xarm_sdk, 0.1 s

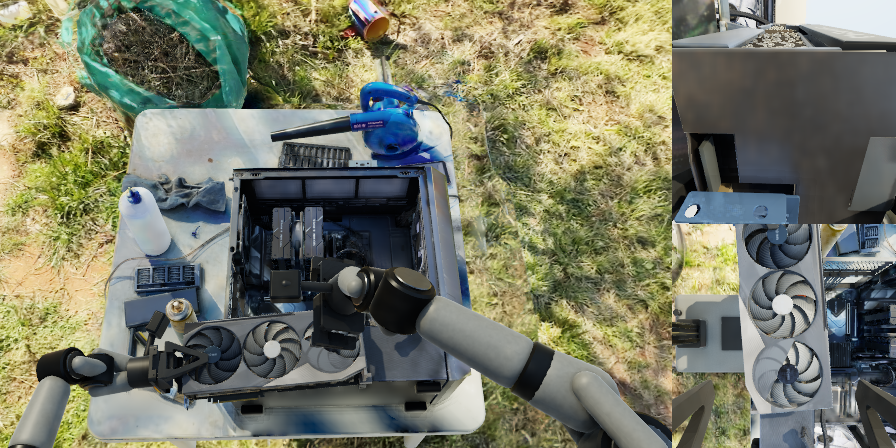R 370 -26 480, -1 43 -90, 100 3 0, 89. L 345 179 267, 12 -99 1, 1 1 100, 75. Camera 68 -47 1350, 47 -1 -88, 1 -100 1
right.set_servo_cartesian([369.5, -26.1, 480.5, 179.8, -25.5, 91.8])
right.set_gripper_position(842)
left.set_servo_cartesian([345.1, 179.4, 267.4, 89.3, 0.9, 6.8])
left.set_gripper_position(706)

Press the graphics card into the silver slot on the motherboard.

right.set_servo_cartesian([369.2, -25.9, 480.5, 179.8, -25.6, 91.9])
right.set_gripper_position(848)
left.set_servo_cartesian([347.0, 180.2, 268.2, 89.8, 0.4, 6.8])
left.set_gripper_position(320)
